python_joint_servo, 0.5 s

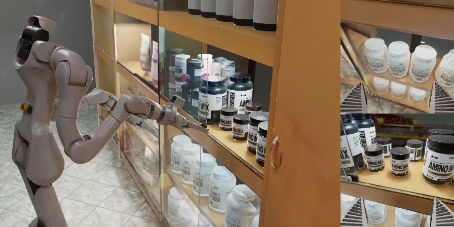R joints -86 -3 10 -146 4 -69 4, 428 -292 130, 88 -3 -47, -4 -100 0, 119. L joints 68 -1 0 -102 1 55 0, 514 223 -68, 74 0 -67, 0 -100 0, 119. Base. Camera -746 -1521 813, 60 73 -34, 77 -64 0
right.servo_j([-1.504, -0.047, 0.171, -2.554, 0.075, -1.198, 0.074])
right.gripper.move(0.119)
left.servo_j([1.195, -0.018, 0.003, -1.773, 0.009, 0.964, 0.007])
left.gripper.move(0.119)
base.move(0.000, 0.000, 0.000)

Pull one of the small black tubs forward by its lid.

base.move(0.025, -0.001, 0.027)
